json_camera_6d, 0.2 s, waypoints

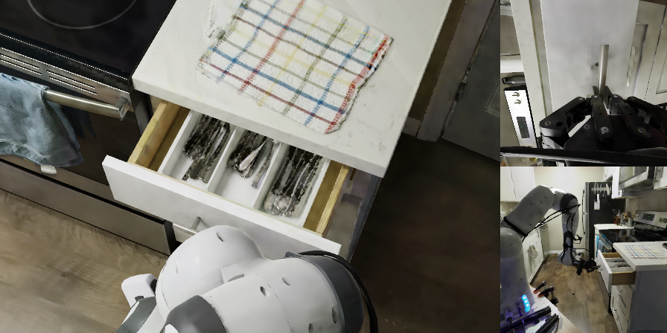R -68 132 1431, 39 -62 69, -12 70 70, 13. Camera 1190, 0 -46 -89
{"arm": {"position": [-0.068, 0.132, 1.431], "rotation": [0.914, 0.355, -0.195, -0.123, 0.702, 0.702], "gripper": 0.013}}

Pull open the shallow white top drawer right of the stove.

{"arm": {"position": [-0.114, 0.228, 1.378], "rotation": [0.922, 0.344, -0.180, -0.135, 0.718, 0.683], "gripper": 0.000}}
